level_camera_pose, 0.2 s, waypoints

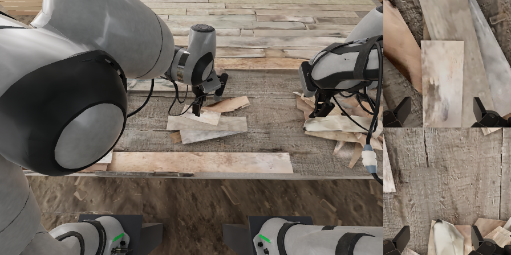R 451 553 375, 8 100 -1, 10 0 100, 90. L 44 654 434, 3 99 -12, -32 -10 -94, 90. Camera 706, 0 89 46, 100 0 0
R613638344508600499510500600090 L511664359503599488468490406090

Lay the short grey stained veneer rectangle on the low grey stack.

R613638344508600499510500600089 L507673360503599488467490406089
